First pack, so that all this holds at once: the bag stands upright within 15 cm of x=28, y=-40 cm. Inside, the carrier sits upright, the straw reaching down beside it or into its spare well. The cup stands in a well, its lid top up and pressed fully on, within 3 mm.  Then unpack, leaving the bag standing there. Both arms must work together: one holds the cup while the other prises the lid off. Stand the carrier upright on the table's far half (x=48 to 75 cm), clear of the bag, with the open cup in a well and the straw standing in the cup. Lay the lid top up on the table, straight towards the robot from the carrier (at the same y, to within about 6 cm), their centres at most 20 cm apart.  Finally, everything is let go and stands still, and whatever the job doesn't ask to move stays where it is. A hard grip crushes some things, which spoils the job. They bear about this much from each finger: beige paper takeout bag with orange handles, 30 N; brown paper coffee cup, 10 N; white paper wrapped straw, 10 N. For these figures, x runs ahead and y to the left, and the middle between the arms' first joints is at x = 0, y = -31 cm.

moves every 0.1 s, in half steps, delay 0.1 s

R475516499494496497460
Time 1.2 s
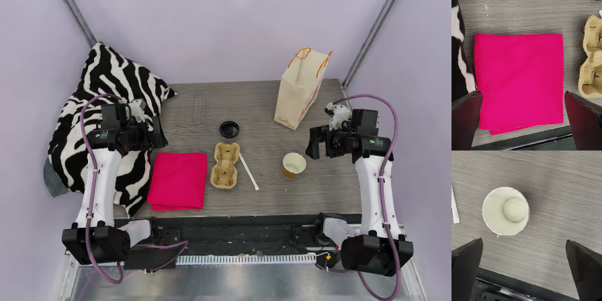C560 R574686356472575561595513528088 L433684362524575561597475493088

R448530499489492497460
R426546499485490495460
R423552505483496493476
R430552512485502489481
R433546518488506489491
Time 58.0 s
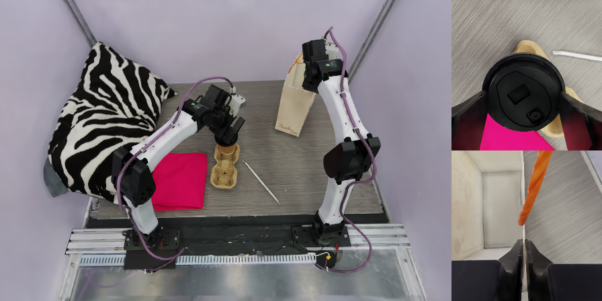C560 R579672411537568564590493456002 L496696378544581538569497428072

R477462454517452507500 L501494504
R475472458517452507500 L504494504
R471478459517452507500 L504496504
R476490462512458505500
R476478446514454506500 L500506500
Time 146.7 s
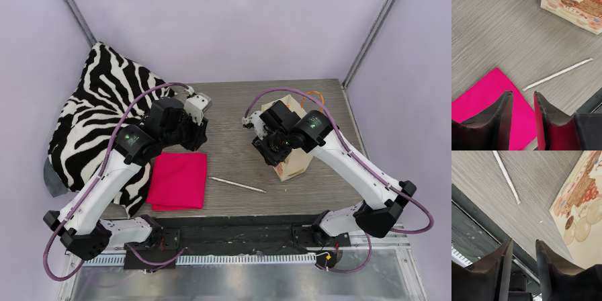C560 R530676342468589531565497576025 L480661353553560560575499434023

R562424509513524520500 L585472504508490490500
R565430512510524518500 L586474503506490492500
R567438515509524513500 L586474500506490492500
R571444516508522512500 L587472497506490492500
R574452519508520509500 L588472496506492492500
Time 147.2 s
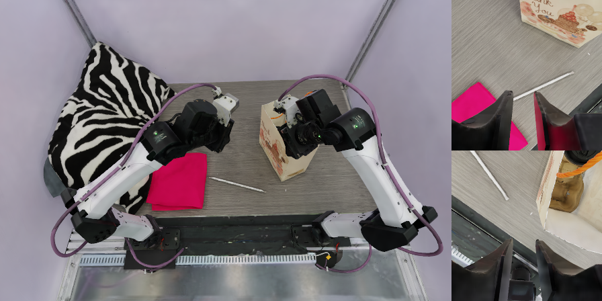C560 R545664344467584543579499561025 L498660351554559560575499433023

R575456521508518506500 L588474496503492492500
R574458522510518505500 L587476495503492492500
R574462525508516503500 L587480495502492493500
R574466528506514503500 L584486494503494494500
R568472530504512502500 L577488495502494496500
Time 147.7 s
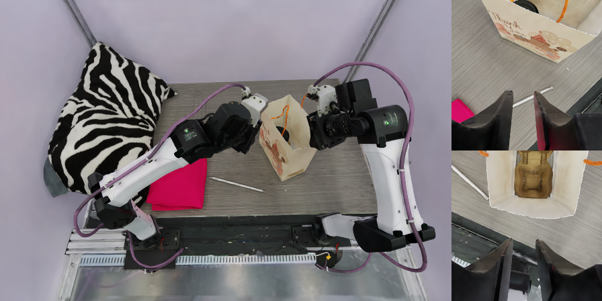C560 R563657347475582551590500544025 L517658349557557560574497433023

R547480528501504501500 L554494497501494499500
R520490522 L541496504501494499500
R501492516504492502500 L531502507501494499500
R494490514504492502500 L529502509501494499500
R493490517507494502500 L529504509
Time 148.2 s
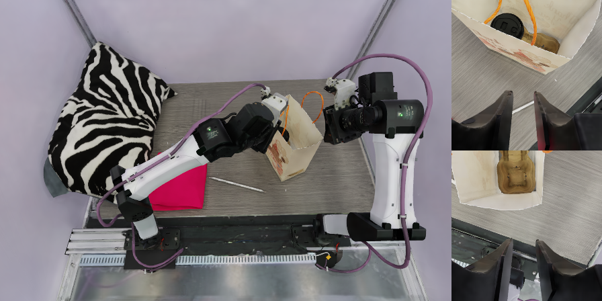C560 R571656349479583551593500538025 L528658350557556559574496432023

R493490517507494502500 L528500507
R495490518507494502500 L524498505
R495490518507496502500 L521492505
R496490517506498500500 L520492504
R499494514 L521492502502498496500
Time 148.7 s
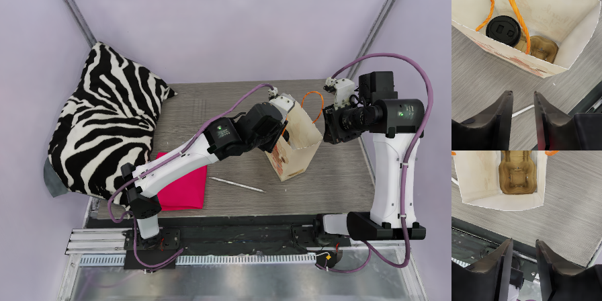C560 R571655349477583551592501540025 L532661351557557559574496433023

R499496511 L518494502
R501496507 L514492501
R500498506 L510492499
L507490496
L506488497
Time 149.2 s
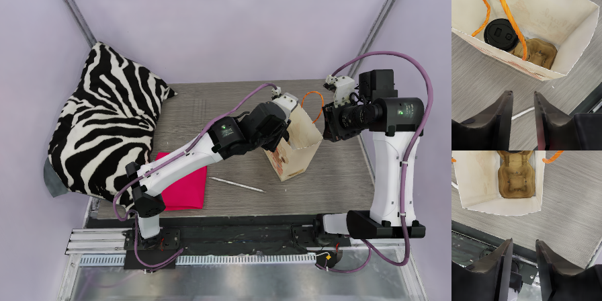C560 R571654351477582553592500540025 L534661352557557559574497433023

L506488497
L506490497
L506492497
L503496497
hold
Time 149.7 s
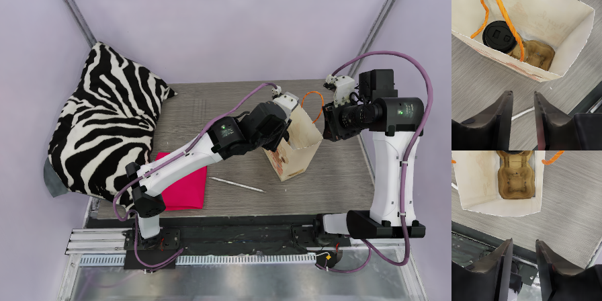C560 R571654351477582553592500540025 L535660352558556559574496432023

hold
hold
hold
hold
hold
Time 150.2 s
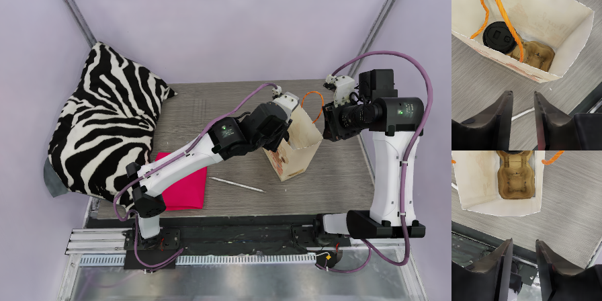C560 R571654351477582553592500540025 L535660352557556560574496433023

hold
L515514519
L527524533
L531528537
L531530537
L524522535
L522508531
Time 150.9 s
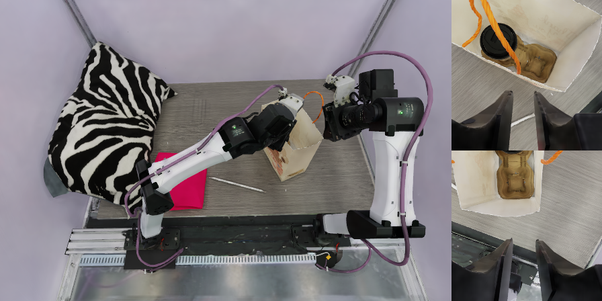C560 R571654351478582553592500539025 L539666355555557560575497434023

L521502524503504497500
L520502519503506497500
L518506516501506499500
L511506515
L511506515
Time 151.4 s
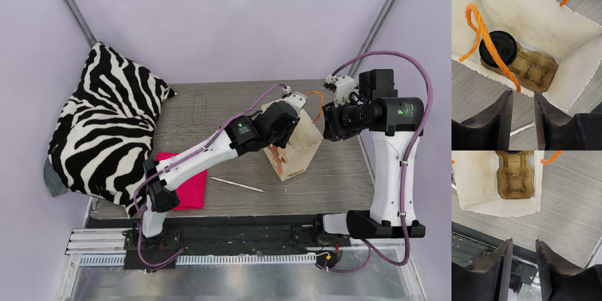C560 R571654351478582553592500539025 L543667359555556561576497435023

L512504516
L511504515
L511502512501506499500
L505502509501506499494
L504500507501506499494
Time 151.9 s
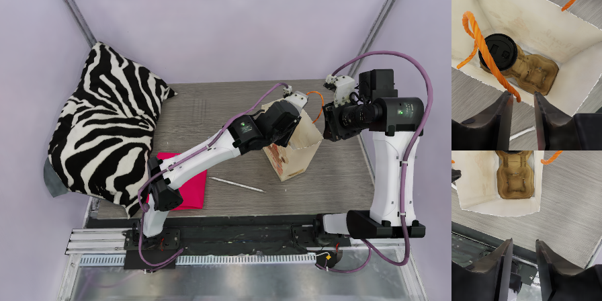C560 R571654351478582553592500539025 L544669361555556561576497435022

L504500507501506499488
L503502506500506500490
L501504504500506500491
L500504503499504501494
L500504500499504501495
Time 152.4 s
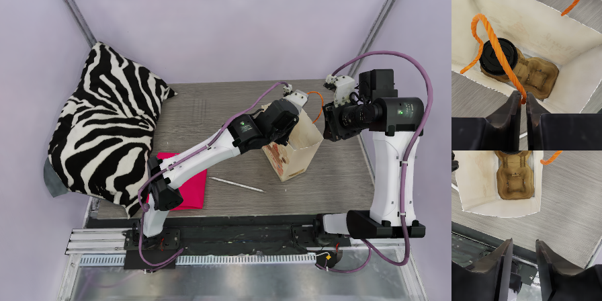C560 R571654351478582553592500539025 L544668362556555561575497434005

L500506497
L500506497
L500506497
L500506497497500500504
L500506497
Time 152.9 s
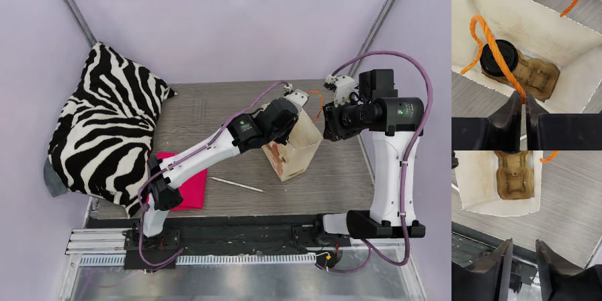C560 R571654351478582553592500539025 L545668362557555561574497433004

L500506497
L500506497
L500506497
L500506497
L500506497
L500506497
L500506497
L497506497
L497506497
L497504497
L494506497
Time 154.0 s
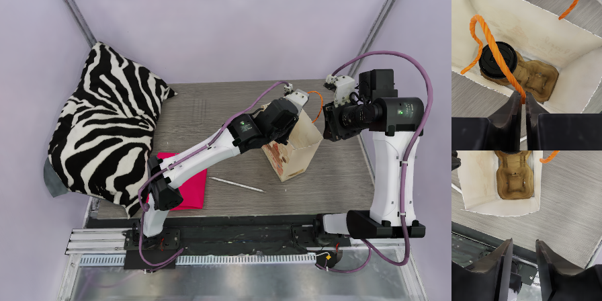C560 R571654351478582553592500539025 L545668362558554561574497433004

L494506497
L490504495503500489500
L489504494508500474500
L483504493515498463500
L490502498518498454500
L504502504520498450500
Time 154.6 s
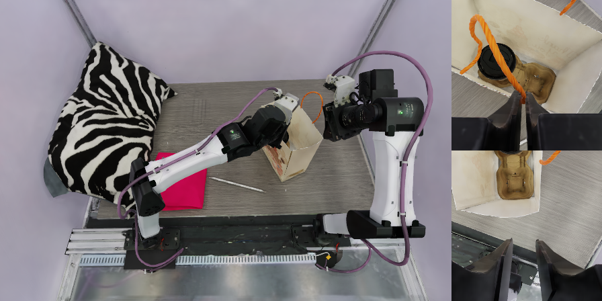C560 R571654351478582553592500539025 L541668360563544563573491433004

L508502506520498447500
L508504506518500449500
L504508504520500450500
R478510517510498505500 L501508504518500454500
R460518533518498508500 L499510501515500460500
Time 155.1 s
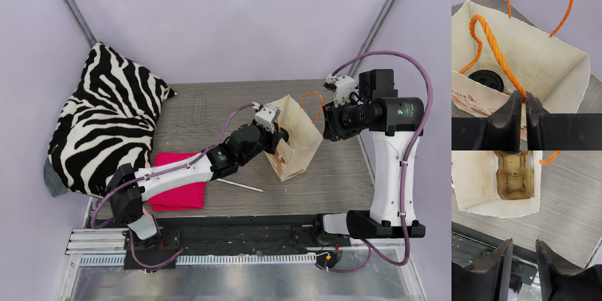C560 R571654351478582553592500539025 L541667360573512567568477431005

R450524546525500510500 L499510501512500468500
R462510542525502510500 L499510501507498481500
R471498548529506509500 L499512501505498485500
R475494550528506507500 L500512503504498486500
R472502544525504507500 L500512503504498486500
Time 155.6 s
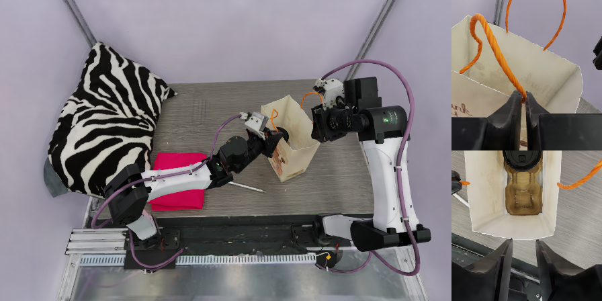C560 R563659355473577558591501541025 L540667360574494567563470428005

R474502540522502507500 L501512504502498487500
R481498536521504505500 L504512504502498490500
R484496530520504504500 L504512504502498490500
R486496529518504505500 L504512504502498493500
R486498526517502504500 L503512503502498493500
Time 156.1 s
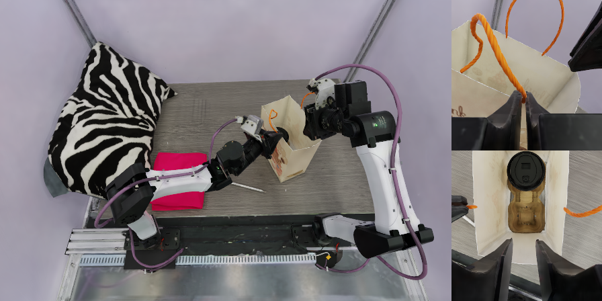C560 R559661360471571564591501541025 L540667360573486567561467428005

R486498526517502504500 L503512503502498493500
R488496522515502502500 L503512503
R493496517513502502500 L504512504
R498494513510502502500 L504512504
R500494508510502502500 L504512504
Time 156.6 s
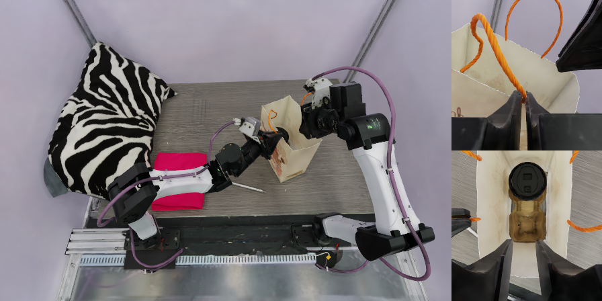C560 R557661362470568567591501541025 L540667360572482567559465427005

R500496508508502500500 L503510503
R501496507508502500500 L501510504
R500496506506502500500 L498510504
R500496506 L498510504
R498498504 L500510503
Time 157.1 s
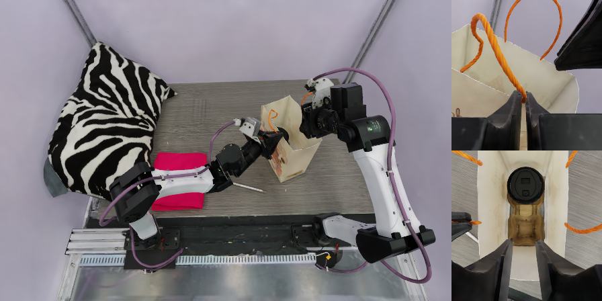C560 R557661363470566569592500540025 L540667360572481567559465427005

L500510503
L498510504
L498510504
L500510503
L501510501
L501510501
L500510503
L500508503
L500508500
L500508500
L500508500
L500506503
L499506501
L499506501
L499506501
L500506500
L500506500
L499504501
L500506503
L500506503
L500504500
R497518497488498495500 L500504500
R494536497475498490500 L500504500
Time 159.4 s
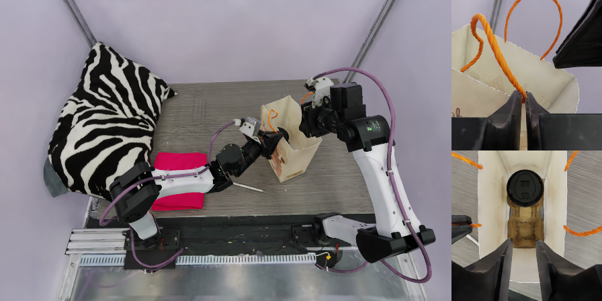C560 R557661363470566570592500539025 L540667360572481567559465427005

R493550495463500485500 L500504500
R495548494460500482500 L500504500
R499540490461502481500 L500504500
R504534486461502481500 L499504501
R508532485461504481500 L499504501
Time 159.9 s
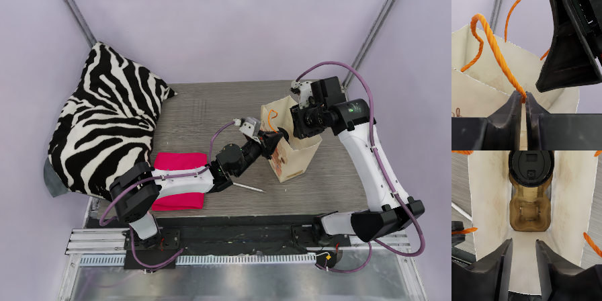C560 R554672364476583551591501541025 L540667360572481567559465427005

R511532485458504481500 L499504501
R511532482458502481500 L500504500
R511530482457502479500 L500504500
R511534482470502484500 L500504500
R514538482481502491500
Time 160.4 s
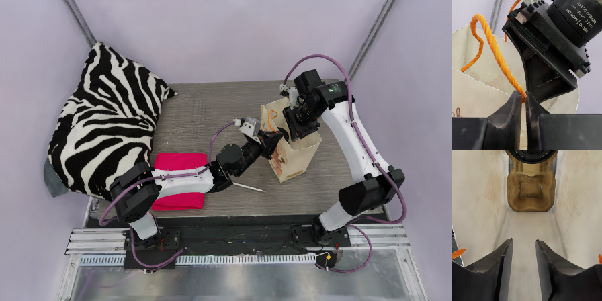C560 R554680364486595528591502541025 L540667360572481567559465427004

R516552482493502495500
R515568487
R510572496
R508570509513500502500
R505540517517500504500
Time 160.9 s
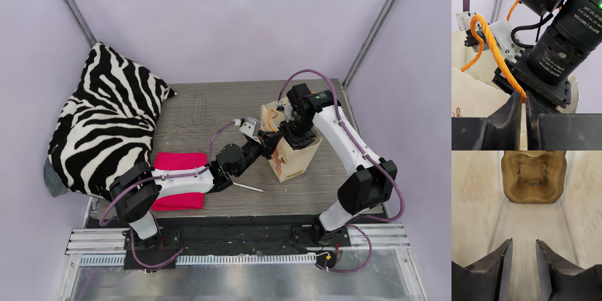C560 R556696359491598515591502540025 L540667360572481567559465427004

R503542521517500504500
R503548524517500504500
R506548519514500504500
R506558516513500502500
R504560523514500504500
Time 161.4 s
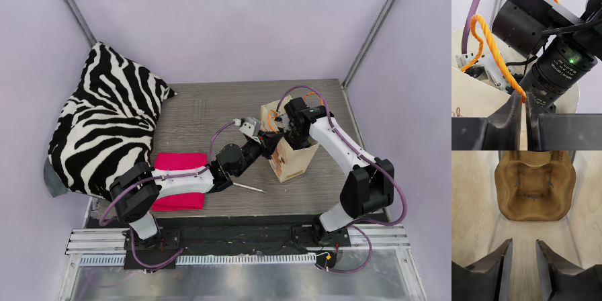C560 R556709358490598516591502540025 L540667360572481567559465427004

R506552522514500504500
R506552522513500502500
R504546526514500504500
R504548523513500502500
R505542520510500502500
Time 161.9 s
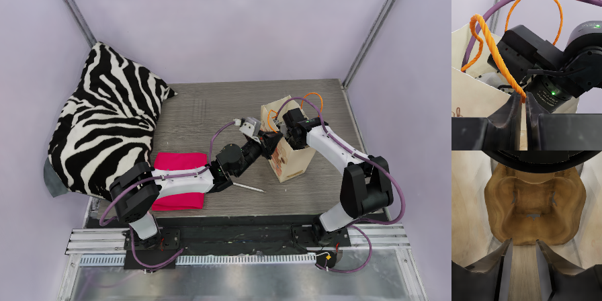C560 R556721358490598519592502540025 L540667360572481567559465427004

R505536520508500500500
R506532519506500500500
R506528516
R508524512
R508522512
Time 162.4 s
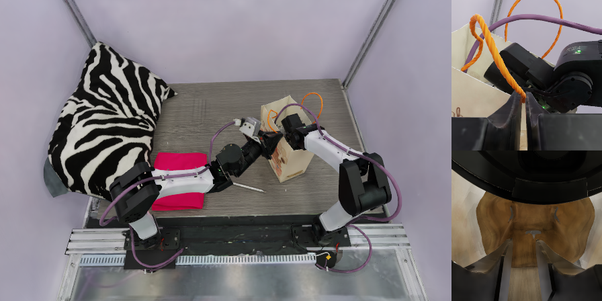C560 R555728360489597520592502540025 L540667360572481567559465427004

R508516509
R510516508
R510518508
R511514506
R510512505
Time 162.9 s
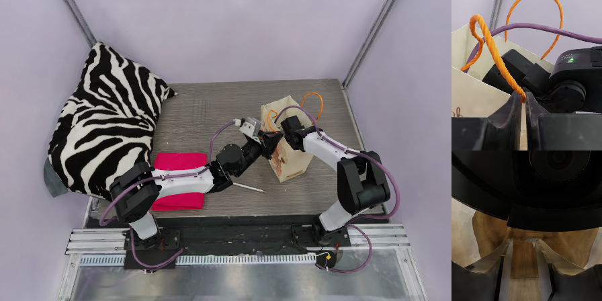C560 R555731360489597521592502540025 L540667360572481567559465427004

R510508505
R508506506
R510506505
R510504505
R511504503
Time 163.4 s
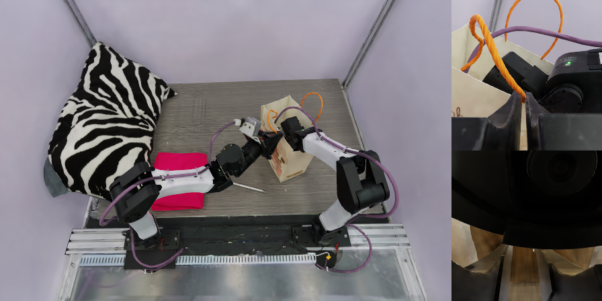C560 R555731360489597522592502540025 L540667360572481567559465427004

R511504503
R510504502
R506504500
hold
hold
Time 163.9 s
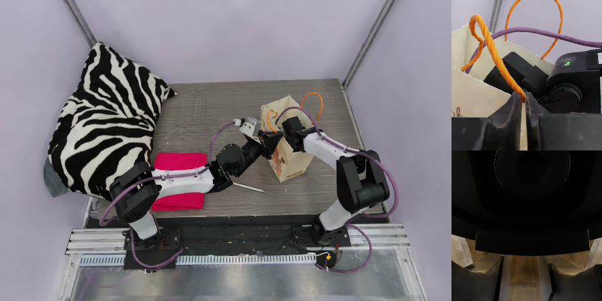C560 R556732361489597522592502540025 L540667360572481567559465427004

hold
hold
hold
R500500500500500500540
R500500500500500500540
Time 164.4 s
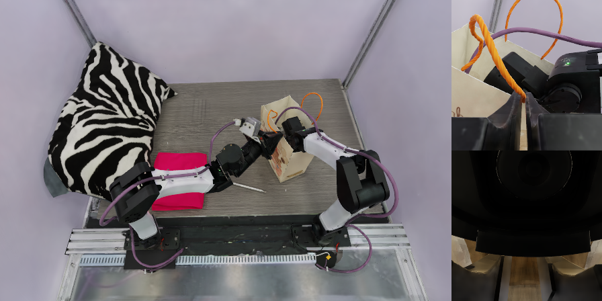C560 R556732361489597522592501540031 L540667360572481567559465427004

R500500500500500500540
R496500498500500503526
R494500497500498503524
R494500497500500503524
R494500497499500501524
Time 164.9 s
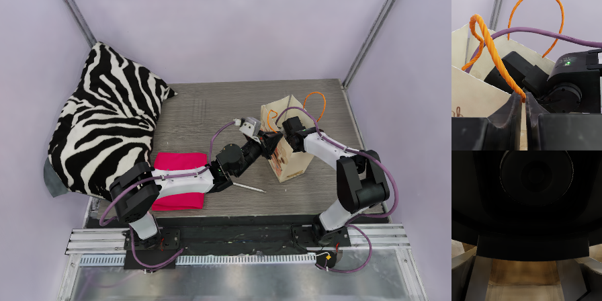C560 R557732361490597523592500540063 L540667360572481567559465427004

R496500496499500501524
R497500497499500501524
R499500499499500501524
R497500497499500501524
R497500497499500501524
R497500497499500501524
R499496499499500501524
R499494499499500501524
R497488497499500501524
R497484497499500501524
R497472497499500501524
R499460499499500501524
R496434498500500503524
R494410500501500501524
R494392500501500501524 L499500499
R499382499503500500524 L497500497
R500380497504500502524 L497500497
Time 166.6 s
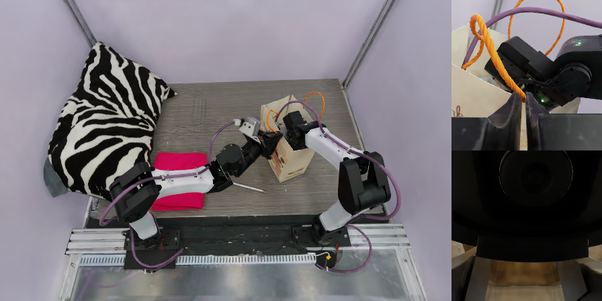C560 R557724361490597521592501540063 L540668360571482568559464428004

R502386493504500499524 L497500497
R503388492503500497524 L496500498
R505390490503502497524 L496500496
R505390490503502497524 L496500496
R503396489503502497524 L497500497
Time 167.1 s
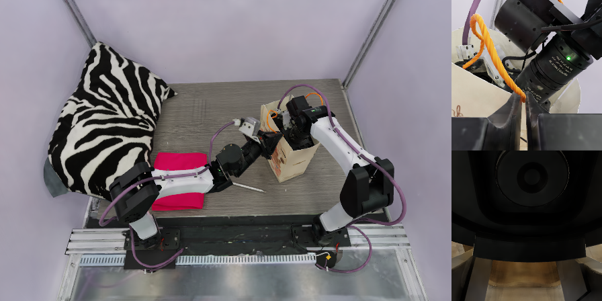C560 R556707362488597522591502540063 L540668360571482568559464428004

R505418488502502496524
R508430488500502497524
R508442488499502496524
R505444490500502497524
R503450494500502497524
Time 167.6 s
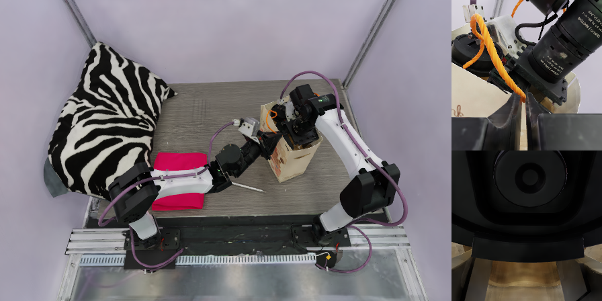C560 R556694362488597522591502541063 L540668360571482568559464428004

R503460494500502497524
R504470496500502497524
R503472497500502497524
R501468499500502497524
R503464500503502497524
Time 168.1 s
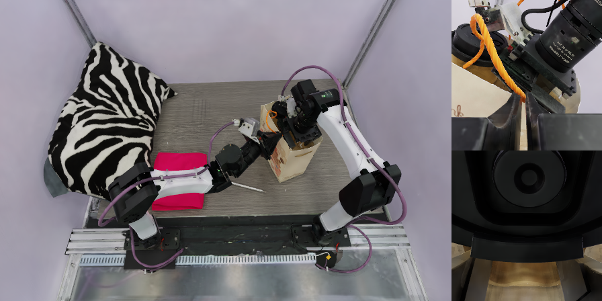C560 R556690361489597521591502541063 L540668360571482568559464428004

R503464500503502497524
R503470500503502497524
R503476500503502497524
R501482501503502497524
R501486501503502497524
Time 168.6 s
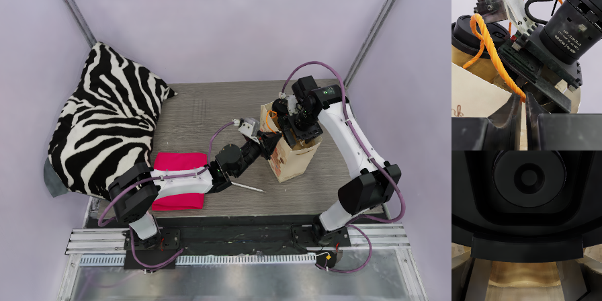C560 R556687361488597521591502541063 L540668360571482568559464428004

R503486503503502497524
R503484503503502497524
R503486503504502499524
R503490503503502497524
R503496500501502499524
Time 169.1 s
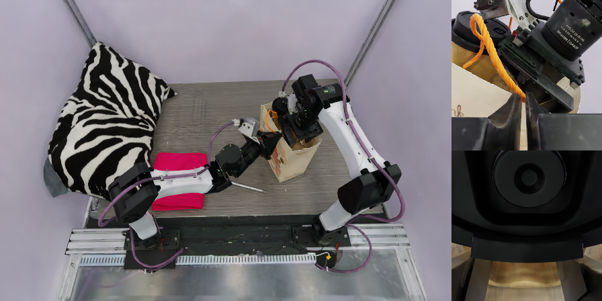C560 R556685361488597521591502540063 L540668360571482568559464428004

R503498500501502499524
R504498502501500499524
R504498502501500499524
R501498501501500499524
R501498501501500499524
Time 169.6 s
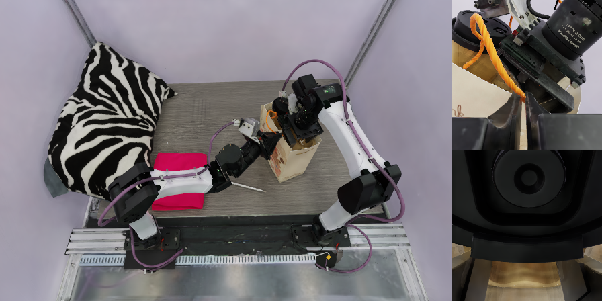C560 R556685361489597522592502540063 L540668360571482568559464428004

R501498501501500499524
R500500500500500500524
R500500500500500500524
R500500500501500501524
R500474500501500501524
R500450500501500501524
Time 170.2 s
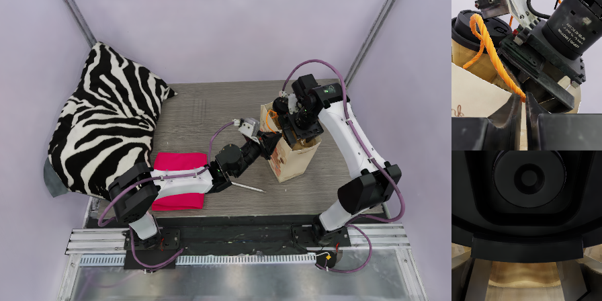C560 R556685361490597522592501540063 L540668360571482568559464428004

R499428501508500503524
R500426497510500505524
R502434490511500506524
R502434487515500508524
R500434492519498509524
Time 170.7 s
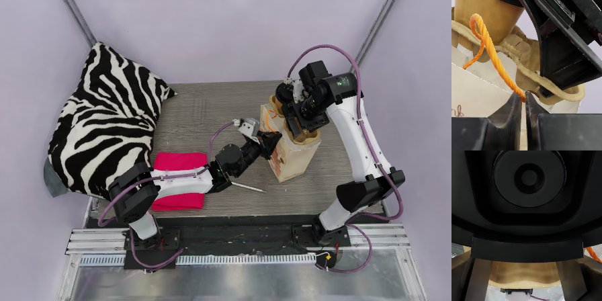C560 R556670363486594532592500540063 L540668360571482568559464428004

R500428494525498513524
R500420494529498514524
R499412496535498517524
R489426512532498514524
R481444533528500516524
